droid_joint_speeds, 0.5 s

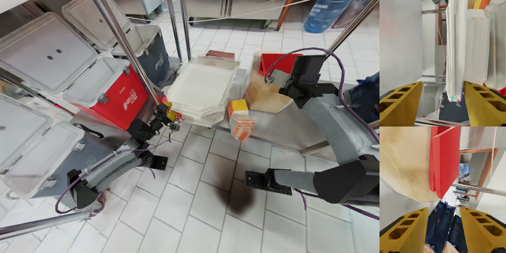R joints 7 80 73 -25 27 -75, 420 -357 287, 80 -37 -48, 45 -18 88, 51. L joints -30 30 9 27 4 90, 238 181 249, 83 -55 11, 10 -5 -99, 66. Camera -75 -23 711, 43 19 -88, 18 -98 -12

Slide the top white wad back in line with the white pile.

[0.00, 0.00, 0.00, 0.00, 0.00, 0.00, 0.45, -0.01, -0.02, 0.00, 0.02, -0.02, 0.00, 0.30]
